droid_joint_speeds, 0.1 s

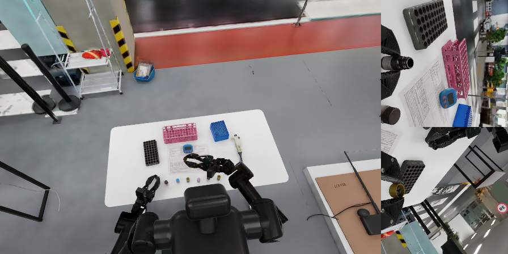R joints -5 -23 23 -109 23 -16 42, 424 56 196, 37 90 -23, 67 -9 74, 22. L joints 32 40 -4 -103 28 -12 -10, 391 258 36, 86 -41 -30, -42 -91 1, 22. Camera -100 46 1366, 54 -3 -84, -10 -99 -3

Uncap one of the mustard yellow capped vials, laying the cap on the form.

[-0.04, 0.10, 0.06, 0.14, 0.04, 0.09, -0.01, 0.91, -0.02, -0.10, -0.03, 0.03, -0.08, -0.01, 0.08, 0.92]
